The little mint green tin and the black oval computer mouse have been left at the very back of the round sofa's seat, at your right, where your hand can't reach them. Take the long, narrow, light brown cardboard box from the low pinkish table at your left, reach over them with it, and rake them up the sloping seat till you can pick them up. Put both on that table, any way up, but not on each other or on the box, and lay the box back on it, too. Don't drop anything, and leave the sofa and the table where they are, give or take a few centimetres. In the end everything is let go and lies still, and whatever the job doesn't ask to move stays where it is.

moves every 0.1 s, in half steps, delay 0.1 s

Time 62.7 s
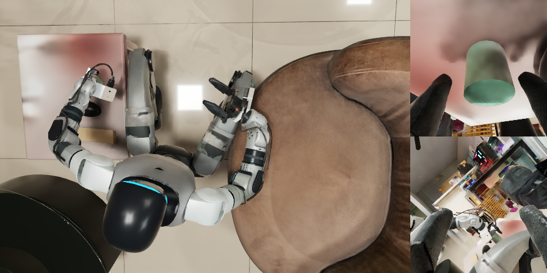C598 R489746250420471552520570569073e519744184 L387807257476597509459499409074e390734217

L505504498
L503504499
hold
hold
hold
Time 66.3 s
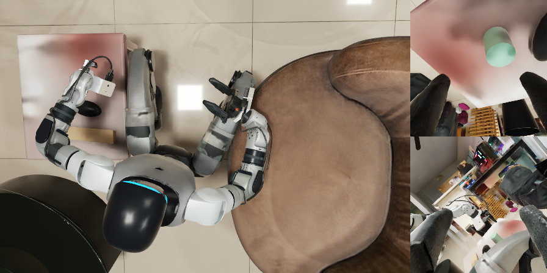C598 R489746250420471552520570569073e519744184 L392788262477597509458498409074e385726218

done
